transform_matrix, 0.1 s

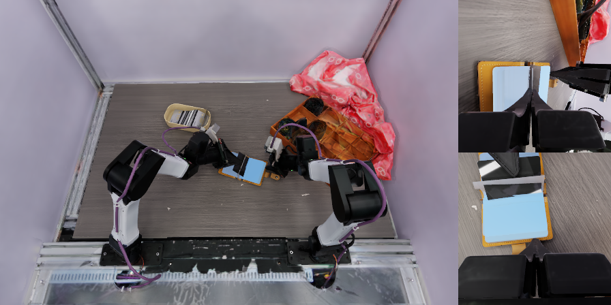R 309 -163 19, 35 76 -55, 91 -42 0, 0. L 332 -48 32, 40 -80 -45, -13 -53 84, 0. Camera -158 -29 966, 49 1 -87, -1 -100 -2
right matrix: 0.226 0.909 0.350 0.309 0.501 -0.417 0.759 -0.163 0.835 0.004 -0.550 0.019; gripper: 0.000
left matrix: 0.907 -0.130 0.401 0.332 0.278 -0.532 -0.800 -0.048 0.317 0.837 -0.447 0.032; gripper: 0.000

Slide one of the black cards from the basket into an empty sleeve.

right matrix: 0.245 0.908 0.339 0.305 0.515 -0.418 0.748 -0.164 0.822 -0.009 -0.570 0.013
left matrix: 0.913 -0.155 0.377 0.329 0.255 -0.504 -0.825 -0.049 0.318 0.849 -0.421 0.054
